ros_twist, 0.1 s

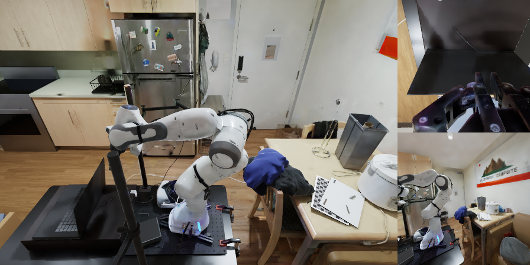R 82 415 342, -7 40 -91, -100 -5 5, 17. Camera -669 11 1017, 84 -3 -54, -3 -100 0

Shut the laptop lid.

twist: {linear: {x: -0.035, y: 0.064, z: -0.085}, angular: {x: -0.05, y: -0.04, z: 0.00}}
gripper: {position: 0.008}
